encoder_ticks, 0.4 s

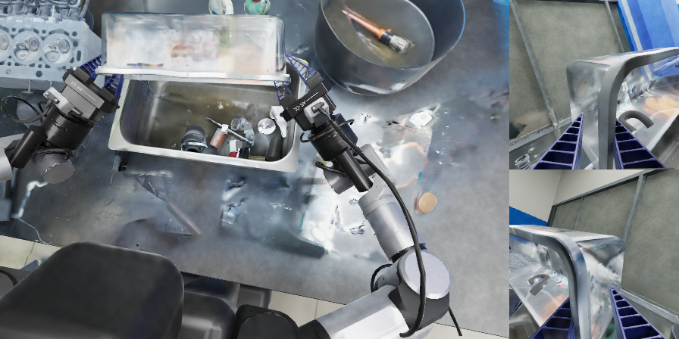R joints 126 -151 -118 -84 -51 -46 -80, 559 -150 305, 58 72 38, 66 -69 30, 39. L joints 113 135 87 -109 92 -61 118, 512 203 306, 75 -53 38, -44 -84 -30, 34. Camera 182 -169 874, 24 6 -97, 17 -98 -2
3478,326,703,1090,1464,1528,1140,39,3334,3579,3041,812,3095,1350,3388,34

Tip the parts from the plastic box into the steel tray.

3452,333,776,1088,1412,1433,1037,0,3355,3591,3036,822,3042,1282,3427,0
